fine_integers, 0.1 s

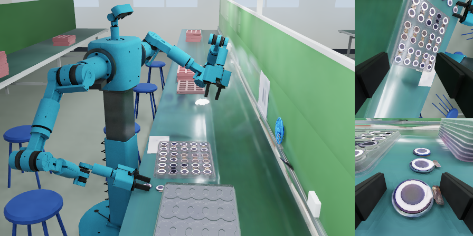R 289 -295 16, 87 35 -34, 37 -93 1, 69. L 460 189 324, -13 -37 -92, -74 -58 34, 58. Camera 938 -1680 900, -32 88 -34, 94 34 0
28894,-29527,1574,-23634,-4607,-16653,6880,45974,18934,32449,24841,-11618,468,5833

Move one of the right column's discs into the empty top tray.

28897,-29530,1578,-23656,-4593,-16642,6746,45888,18533,32212,24773,-11663,528,5771
